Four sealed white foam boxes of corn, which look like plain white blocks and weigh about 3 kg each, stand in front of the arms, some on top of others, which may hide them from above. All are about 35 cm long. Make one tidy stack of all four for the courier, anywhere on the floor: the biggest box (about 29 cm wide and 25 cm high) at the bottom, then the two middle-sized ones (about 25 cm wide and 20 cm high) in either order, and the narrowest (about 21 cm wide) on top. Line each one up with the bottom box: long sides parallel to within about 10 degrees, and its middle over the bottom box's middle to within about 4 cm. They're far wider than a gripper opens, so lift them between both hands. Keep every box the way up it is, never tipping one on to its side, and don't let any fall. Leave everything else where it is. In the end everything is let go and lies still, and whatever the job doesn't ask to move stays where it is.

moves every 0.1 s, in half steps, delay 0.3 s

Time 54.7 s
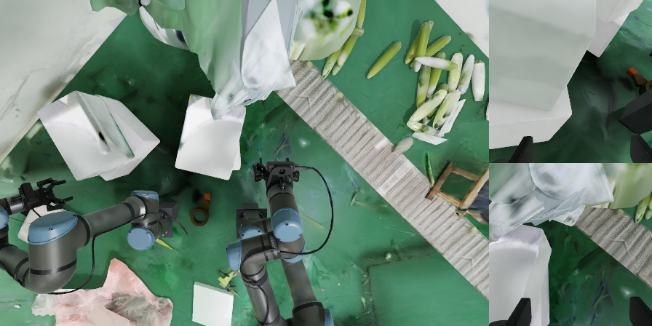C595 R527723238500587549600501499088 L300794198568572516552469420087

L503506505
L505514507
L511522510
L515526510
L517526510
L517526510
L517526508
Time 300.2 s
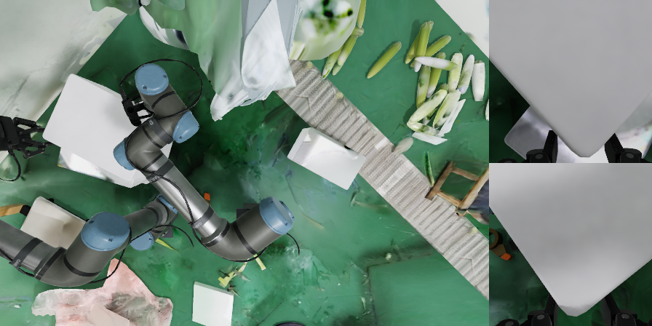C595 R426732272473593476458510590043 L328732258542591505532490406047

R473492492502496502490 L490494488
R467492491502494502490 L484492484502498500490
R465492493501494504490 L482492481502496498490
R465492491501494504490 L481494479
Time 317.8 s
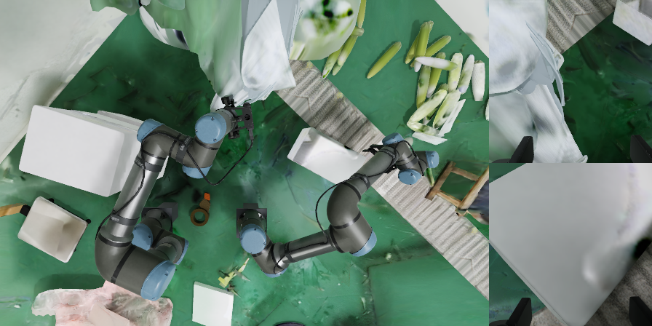C595 R659839226443582495474488596087 L506752277521596520517516403087

L648666428503492494500
L629646433503494496500
L610640423503494496500
L613654403503494494500
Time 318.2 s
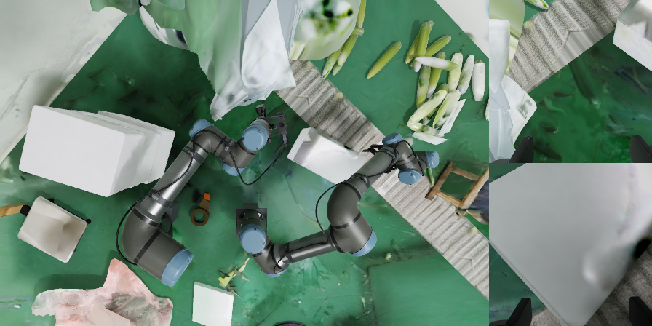C595 R659839226443582495474488596087 L536783268523595523523518404087

L639700360503492492500
L611680362501492492500
L585654373501494492500
L560626389501496494500
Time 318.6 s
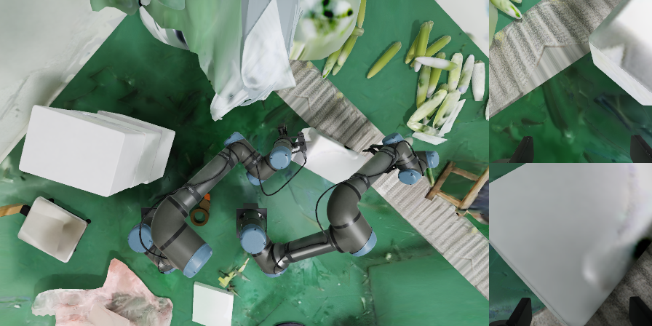C595 R659839226443582495474488596087 L555808254525594525526519405087

L538594417501496496500
L522558447
L509528477
L501508494
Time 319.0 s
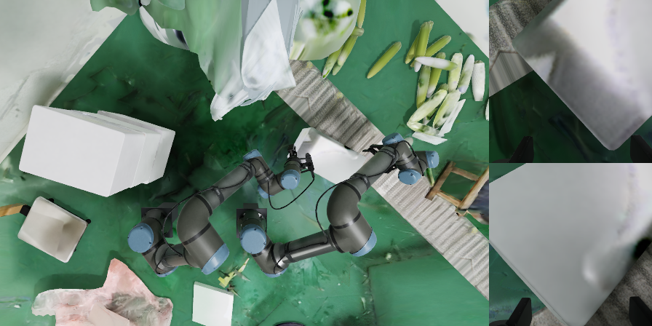C595 R659839226443582495474488596087 L571836230528592527531518407087

hold
hold
hold
R502512498 L498514502
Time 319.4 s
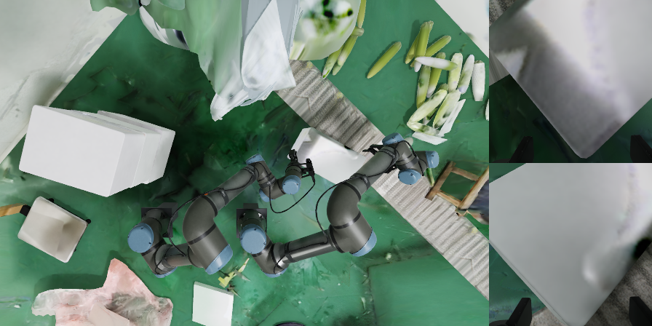C595 R659839226443582495474488596087 L572839227528592527532518407087

R505524497 L498526502
R505522497 L496526501
R504522499 L496526499
R506524501 L496528499
R504524501 L496528499
R504524501500500498489 L496528499500502500488
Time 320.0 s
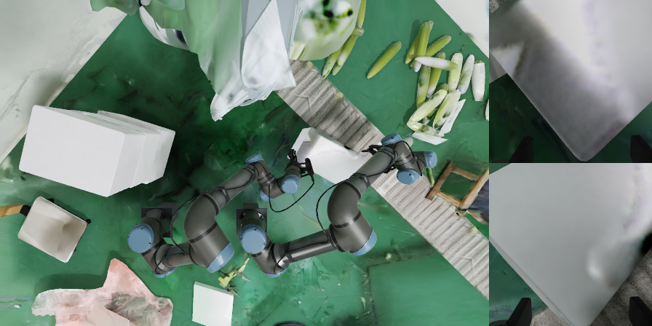C595 R660843225443582495474488596087 L572843227528592528532518407087

R502526500500500498489 L498530500500502500488
R500526498500500500490 L500528500500500500489
R498524500 L500526500
R498522500 L502522500
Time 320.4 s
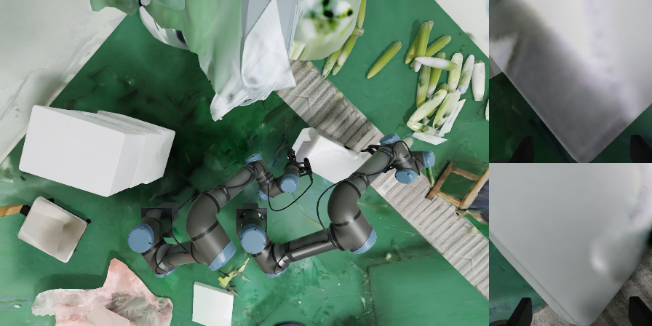C595 R661848225444583495474488596076 L571848227529592528531518407076

R500522502 L502526498
R498516500 L502516500
R498514502 L502516498
R496514501 L504516501
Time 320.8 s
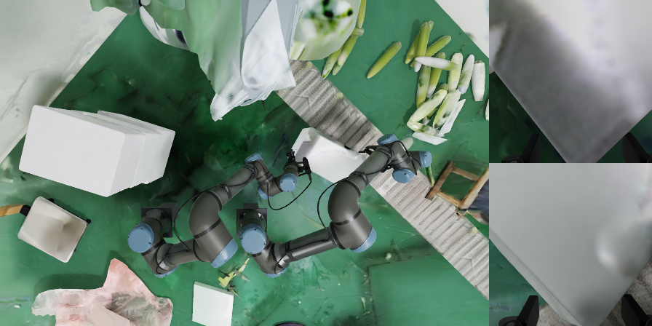C595 R660852225443582495474488596076 L571852227528592528532518407076

R496518501 L504520499
R496514501 L502514498
R496510501 L502512498
R496506501 L502512498
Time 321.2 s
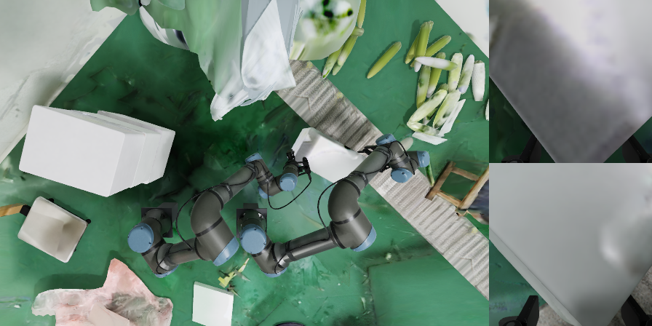C595 R660855225443582495474488596076 L572855227528592528532518407076

R496506501 L504514499
R496504501 L504512499
R496504501 L504512501
R496504501 L502510498
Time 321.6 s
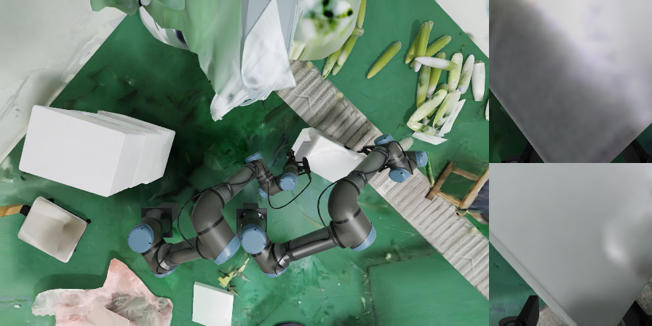C595 R659856225443582495474488596076 L572857227528592528532518407076

R498500502 L502504498
R496500501 L504498499
R496498501 L504496499
R496496501 L504496499
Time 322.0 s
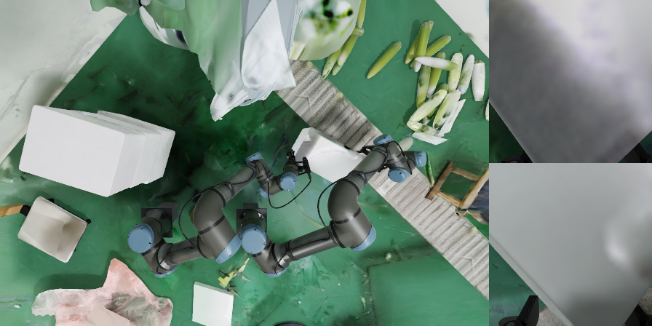C595 R659857225443582495474488596076 L573859227528592528532518407076

R498496502
R498496502 L504496501
R498496502 L504496501
R498496502 L504494501
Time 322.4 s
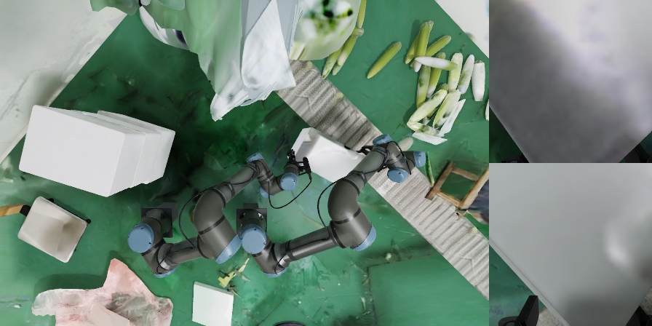C595 R658858225443582495474488596076 L573858227528592528532518407076

R496496501 L506492501
R498496502 L506492501
R498496502 L508490501
R496496501 L508490501
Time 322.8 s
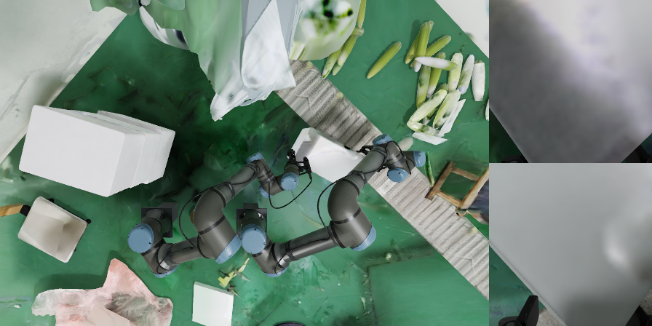C595 R658858225443582495474488596076 L573858227528592527532518407076

R496496501 L508490501
R496496501 L508488501
R496496501 L510486501
R496496501 L510488501
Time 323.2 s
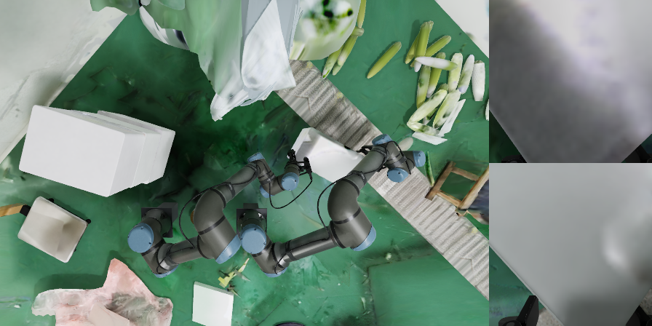C595 R658858225444582495474488596077 L573858227528592527532518407076

R496496501 L510488501
R496496501 L510488501
R496496501 L510488501
R496496501 L510488501
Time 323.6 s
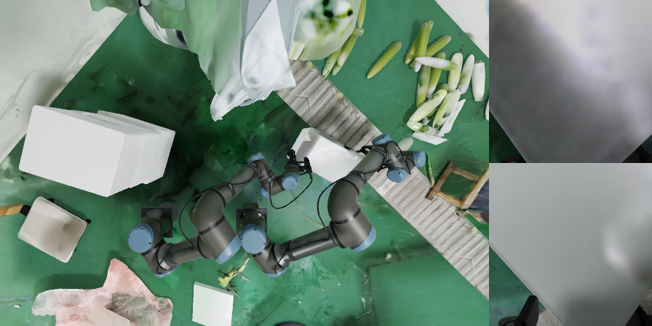C595 R658858225444582495474488596077 L573858227527592527532518407076

R496496501 L510488501
R496496501 L510488501
R496496501 L510488501
R496496501 L510488501
R496496501 L510488501
R496496501 L510488501
R496496501 L510488501
R496496501 L510488501
R496498501 L510488501
R496498501 L510488501
R496498501 L510488501
R496498501 L510488501
R496498501500500500494 L510486501501502496494
R496498501500500500494 L510486501501502496494
R496498501500500500494 L510486501501502496494
R496498501 L510486499
R496498501 L510488499
R496498501 L510486499
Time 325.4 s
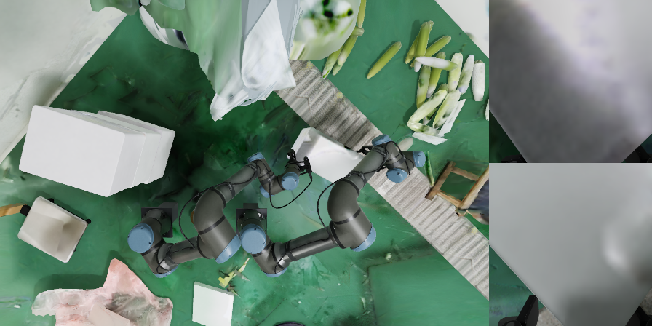C595 R658858225444583495474488596076 L573858227527592527531518407076

R496498501 L510486499
R496498501 L510486499
R496498501 L510488499
R496498501 L510488499
R496498501 L510486499
R496498501 L510486499
R496498501 L510486499
R496498501 L510488499
R496498501 L510488499
R496498501 L510486499
R496498501 L510486499
R496498501500500502488 L510486499501500496488
R496498501 L510486499
R496498501 L510486499
R496498501 L510486499
R496498501 L510486499
R496498501 L510486499
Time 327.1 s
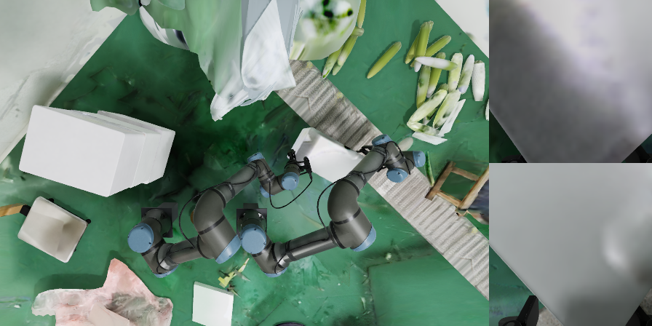C595 R658857225444583495474488596076 L573858227528592527531518407075

R496498501 L510486499
R496498501 L510486499
R496498501 L510484501
R496496501 L510484501
R496496501 L510484499
R496496501 L510484499
R496496501 L510484501
R496496501 L510484501
R496496501 L510484501
R496496501 L512484502
R496496501 L512482502
R496494501 L512482502
R495494503 L512480502
R495492503 L512478502
R497490504 L514476502
R497488504 L514476502
R497486504 L514474502
R495484503 L512472502
R496482501 L512470502
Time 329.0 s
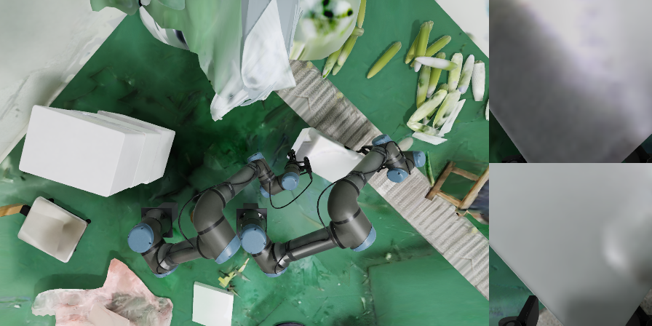C595 R658857225444583495474488596076 L573857227527592527531518407075

R496482501 L512470502
R496484501 L512474502
R496486501 L512474502
R496490501 L512478502
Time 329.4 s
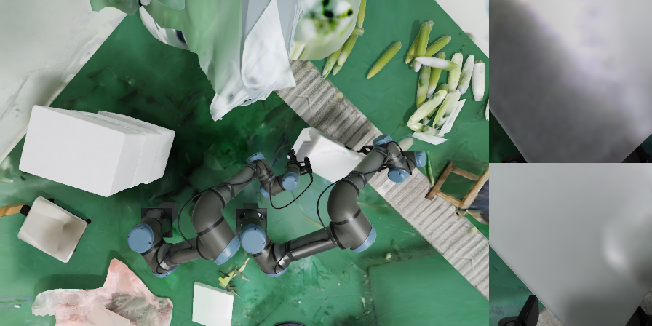C595 R658855225444583495474488596076 L573855227527592527531518407075

R496492501 L512480502
R495494503 L512482502
R495494503 L512482502
R496494501 L512482502
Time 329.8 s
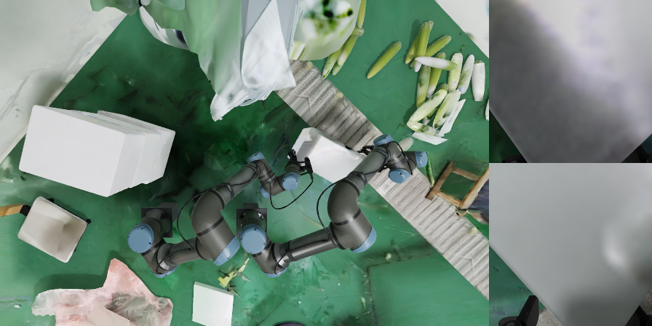C595 R658854225444583495474488596076 L573854227527592527531518407075

R496494501 L512482502
R495494503 L512482502
R495494503 L512482502
R496494501 L512482502
R496494501 L512482502
R496494501 L512482502
R495494503 L512482502
R495494503 L512482502
R493492503 L512480504
R493490505 L509478505
R493486507 L509474509
R491486509500502502490 L508472513503502496490
R490482511 L508470517
R488480512500504502490 L505468519503504496490
R488476514 L503466521
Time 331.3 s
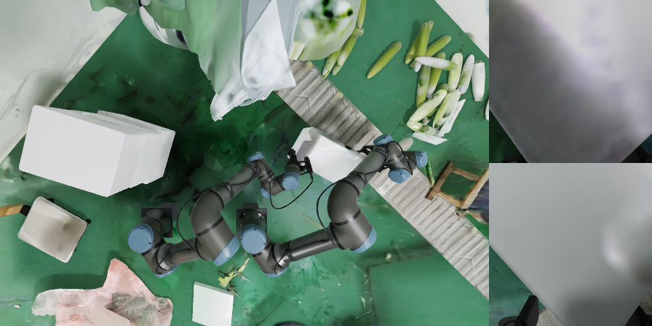C595 R658853225444583495475488596076 L573853228527592527531518407075

R486474514500504500490 L503464521501506496490
R486474514 L501462520
R486472514500504500490 L501462520
R486472516 L501460520501504496490
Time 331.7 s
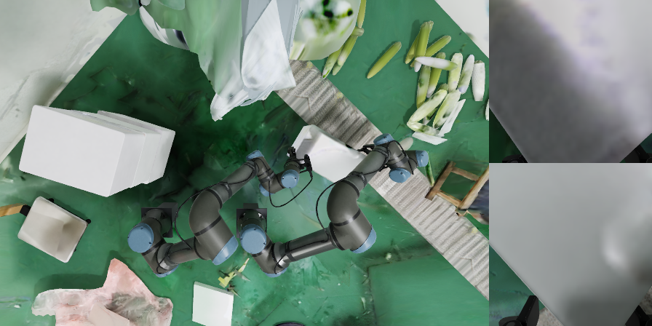C595 R656850227444582496477489597076 L572850232528592526530518406075

R486470516500504502490 L501462520
R486470516 L501462518503504496490
R486470514500504502490 L502462516503504496490
R484470514 L501460518
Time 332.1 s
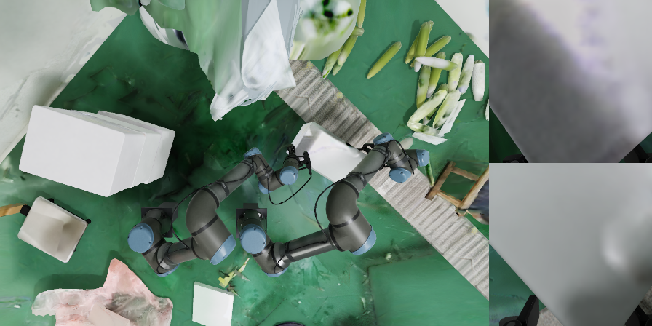C595 R655846229444583497478489597075 L570846235528592525527518405074

R484470514500504500490 L500460516500504498490
R484468516 L500460516
R486468514502504500490 L502458514501504496490
R486466516 L502458514501504496490
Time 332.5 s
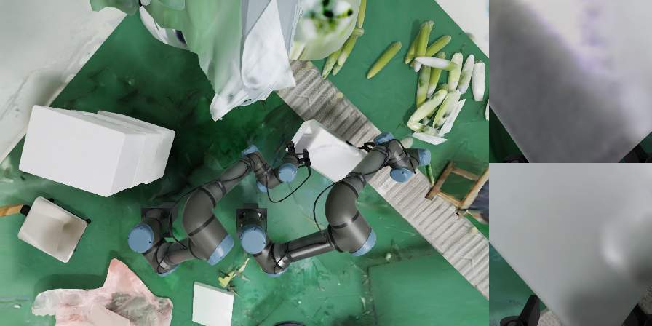C595 R653842231444583498480489597075 L568842239529592525526518405074

R484468514 L500458512501504496490
R484466514 L500460512
R484466514500502502490 L500460512
R484466512 L500460512501504496490
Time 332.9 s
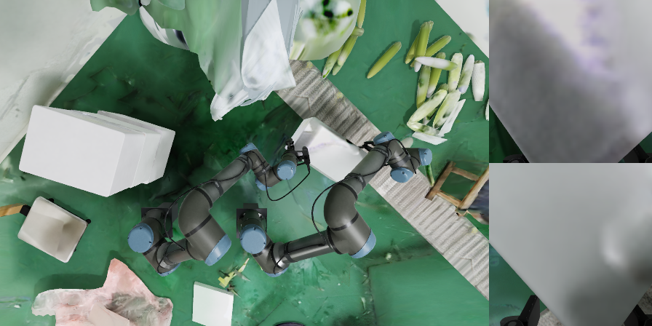C595 R651838232444583499482489598075 L567837242529592525524518405074

R484466512 L500458512
R484466512502502500490 L501458510
R484466512 L499458508
R484466512 L499458508501504496490
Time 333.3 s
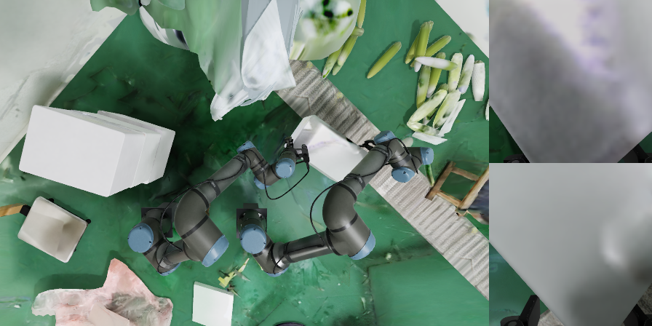C595 R649833234444583499483489598074 L565833244530592524523518404073

R484464514500502502490 L499456508
R484464512 L499458508
R484464512 L499458508
R484464512 L499458506
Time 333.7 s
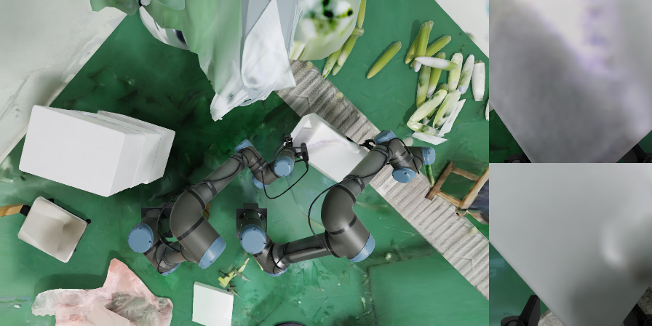C595 R648828235444583500484489598074 L563828246530592524522517404072

R484464512 L499458506
R482464510502502500490 L497458506
R482464510 L497458508503502496490
R482464510 L497458506
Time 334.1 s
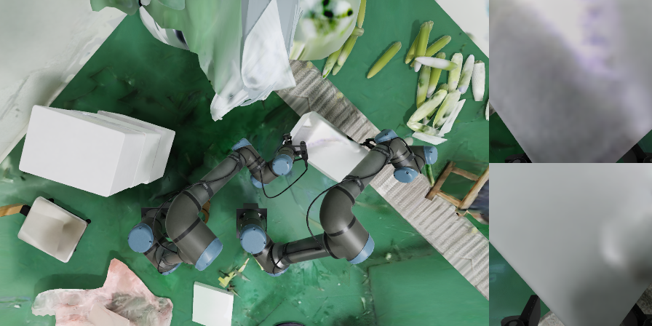C595 R646823236444583500484489598074 L561822248530592524522517404072

R484464512 L499458506
R484468510 L499462504500504498490
R485470508 L499464504
R489476508 L502470500
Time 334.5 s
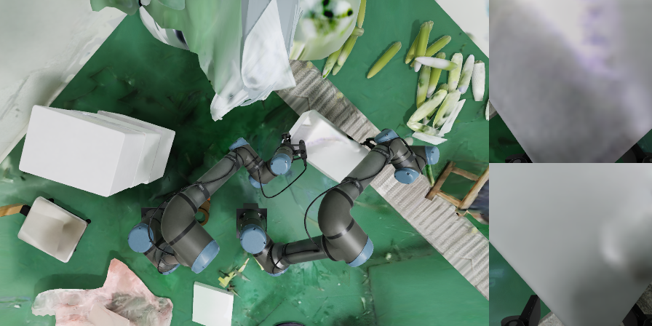C595 R644818237444583501485489598074 L559817249530592524522518404072

R489478508 L504472501
R491484507 L506476499
R491484507500502502490 L506478499
R493490505 L508484497
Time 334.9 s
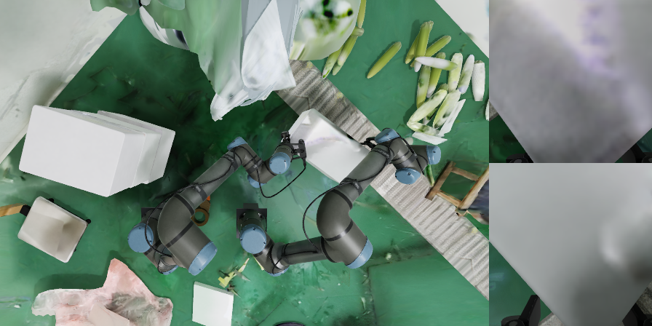C595 R642814237444583501485489598074 L558814250530592523520518404071

R495490505 L508486499
R495494505 L510486497
R495494505 L510486497
R495496505 L510486497
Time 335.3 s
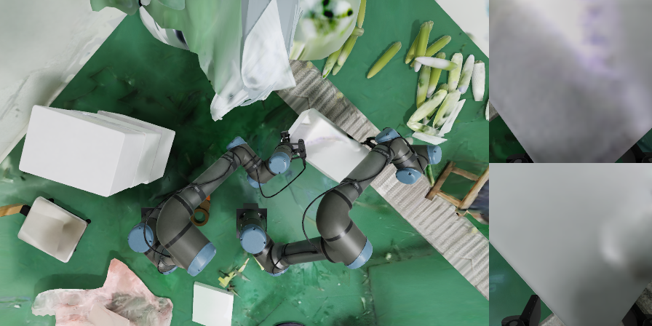C595 R642813238444583501486489598073 L557813250530592523520518404071

R495494505 L510486497
R495494505 L510486497
R495496505 L510486497
R495496505 L510486497
R495496505 L510486497
R495494505 L510486497
R495494505 L510486497
R495496505 L510486497
R493492505 L508484497
R493490505 L508482499
R491484507 L506476499
R489480507 L504474501
R487474508 L502468502
R487472508 L500466502
R485468508 L498462502
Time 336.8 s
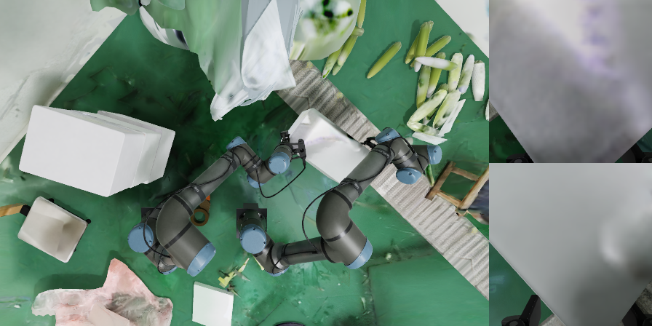C595 R641812238443582501486489598073 L557812250530592523520518404071

R482466510 L498460502
R482464510 L495458503
R482464510 L495458503
R483464508 L495458503
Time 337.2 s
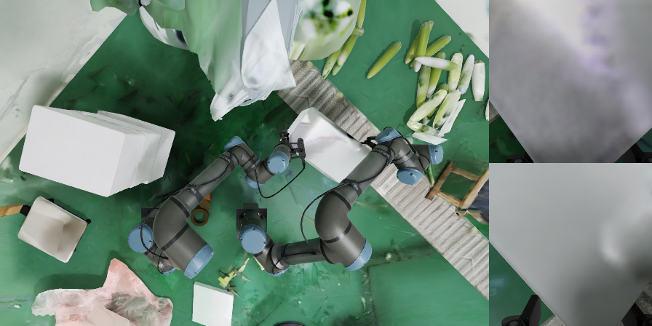C595 R640808238443582501486489598073 L555808251530592523520518404071

R483464508 L495460503
R483464508 L495460503
R481464507 L494460501
R481464507 L494458501
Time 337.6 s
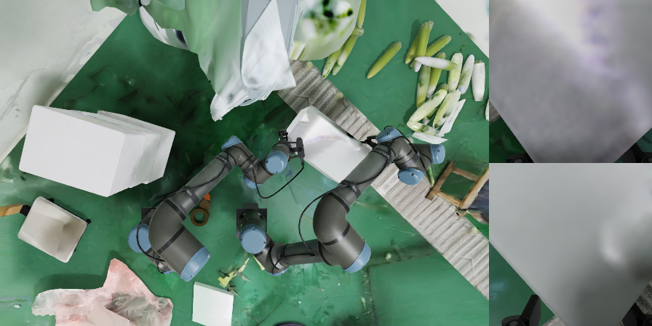C595 R637803239443582501486489598073 L553803252530592523520518404071

R481464507 L493458503
R483464508 L493460503
R483464508500502500490 L493460503501502496490
R483464508 L493460503
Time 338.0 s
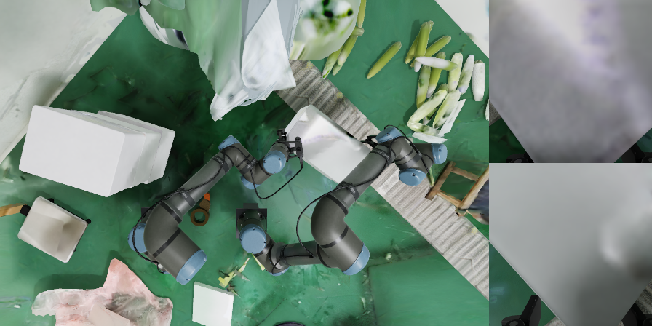C595 R635798240443582501486489598073 L550797253530592523520518404071

R482464510 L493460503
R481466507 L492460501
R481464507 L492460501
R481464507 L492460501
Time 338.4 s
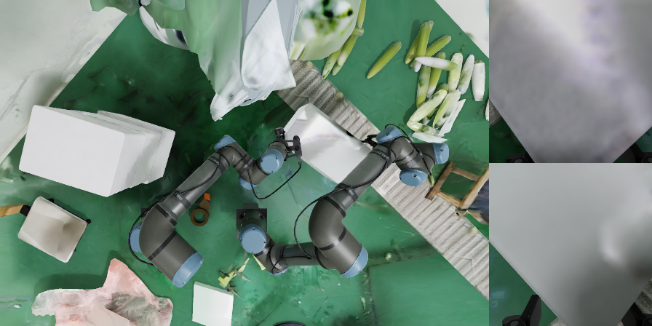C595 R633793240444583501487490599073 L548792253531592523520517404070

R480464509 L492462501
R480464509 L492462503
R481464507 L492462503
R483464508 L492462501500502498490
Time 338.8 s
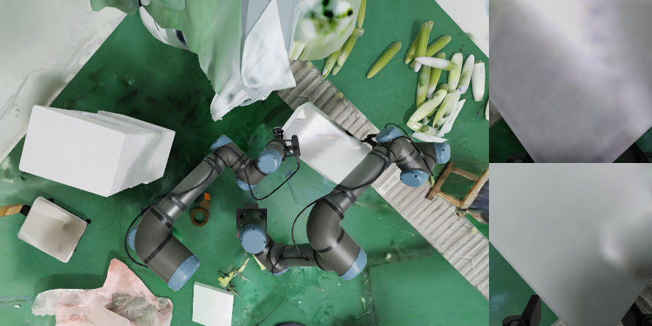C595 R630788241443582501487490599072 L545787254531592523520517404070

R483464508 L492460501
R482464510 L492460501
R481462507 L492460503
R481462507 L492460503
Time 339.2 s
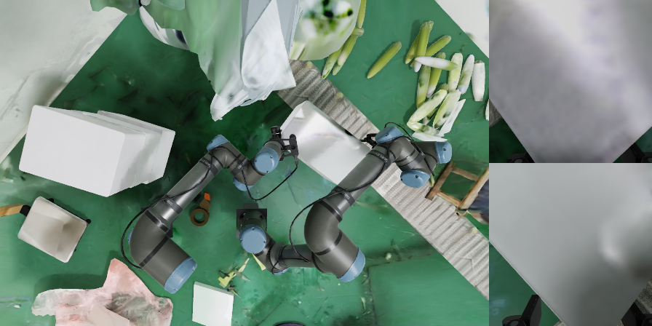C595 R627783242443582501487490599072 L543783255531592523520517403070

R481464507 L492460503
R481464507 L492460503
R481464507 L492460503
R481464507 L492460501
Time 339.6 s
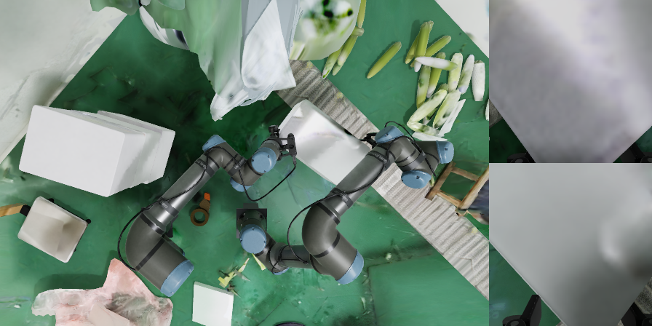C595 R625778242443582501487490599072 L540778255531592522519517403070

R481464507 L490460501
R483466508 L492464501
R485470506 L494466501
R487476506 L496472499
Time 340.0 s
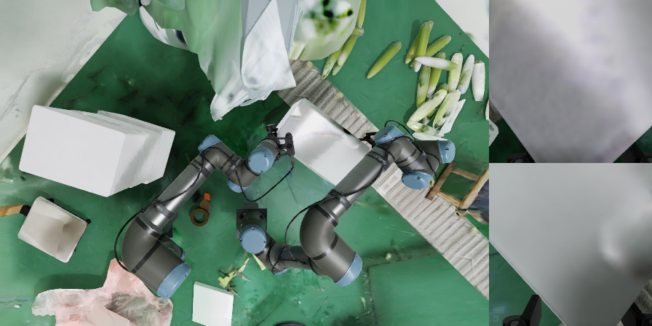C595 R622773243443582501487490599072 L537773256531592522520517403070

R489478505 L498474500
R491482505 L500480500500502498490
R493484503500500500490 L502482500
R493488505 L504486499
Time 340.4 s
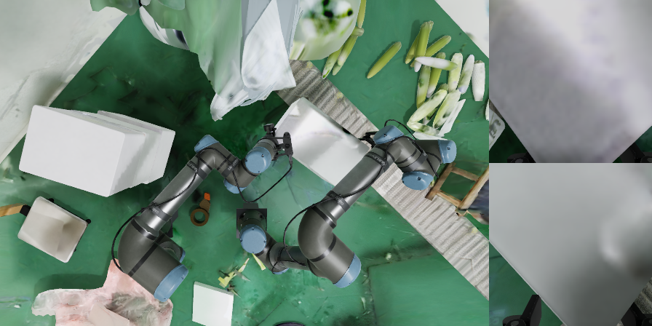C595 R620770243443582501487490599072 L535769256531592523520517403070

R495490503 L504486499
R495492503 L506488499
R495492503 L506488499
R495492503 L506488499
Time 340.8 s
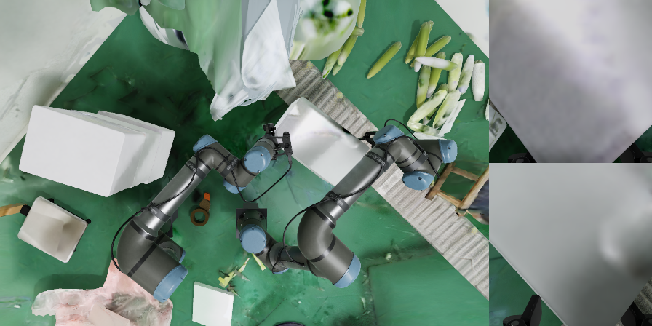C595 R620769243443582501487490599072 L535769256531593522519517403069

R495492503 L506488499
R495492503 L506488499
R495492503 L506488499
R495492503 L506488499
R495492503 L506488499
R495492503 L506488499
R495492503 L506488499
R495492503 L506488499
R493490503 L504486499
R492488503 L502484498
R489484505 L500480498
R487480504 L498478498
R485476504 L496472499
R483472506 L496470499
R481470505 L492466501
